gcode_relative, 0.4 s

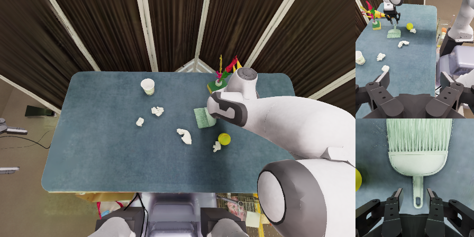R 577 -261 64, -1 -1 -100, 98 18 -1, 39. L 292 378 439, 10 -71 -70, -99 -14 0, 85. Camera 224 -16 849, 37 -1 -93, 1 -100 1

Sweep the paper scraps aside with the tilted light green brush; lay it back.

T1 G91 G1 X1.6 Y0.5 Z-15.2 A-0.1 B-0.1 C0.1 S39.1
